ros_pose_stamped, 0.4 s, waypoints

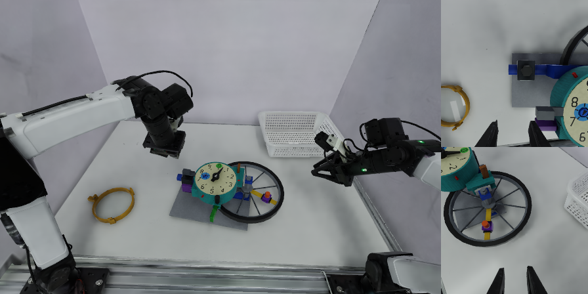R 255 -280 210, 42 61 -67, 83 -56 1, 22. L 289 156 223, 31 -4 -95, -17 -99 -1, 25. Camera -174 11 666, 75 0 -66, 2 -100 2
right_pose: {position: {x: 0.2552, y: -0.2796, z: 0.2103}, orientation: {x: -0.807, y: -0.430, z: -0.358, w: 0.188}}
right_gripper: {position: 0.0224}
left_pose: {position: {x: 0.2887, y: 0.1562, z: 0.2235}, orientation: {x: 0.984, y: -0.084, z: 0.156, w: 0.006}}
left_gripper: {position: 0.0248}

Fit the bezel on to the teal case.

right_pose: {position: {x: 0.2549, y: -0.2794, z: 0.2103}, orientation: {x: -0.807, y: -0.430, z: -0.358, w: 0.188}}
right_gripper: {position: 0.0226}
left_pose: {position: {x: 0.2784, y: 0.2850, z: 0.1155}, orientation: {x: 0.989, y: 0.106, z: 0.098, w: -0.014}}
left_gripper: {position: 0.0239}
